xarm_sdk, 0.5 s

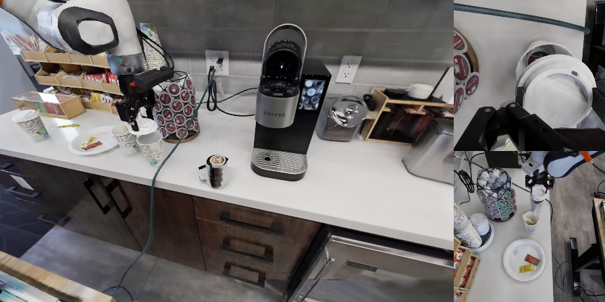R 513 -148 172, -1 3 -100, -100 2 1, 75. Camera 68 -581 473, 76 24 -60, 29 -96 -1
arm.set_servo_cartesian([513.2, -148.4, 172.3, 179.4, 1.6, -91.1])
arm.set_gripper_position(718)

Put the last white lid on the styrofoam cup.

arm.set_servo_cartesian([514.5, -156.1, 144.7, 179.9, 0.3, -90.4])
arm.set_gripper_position(713)
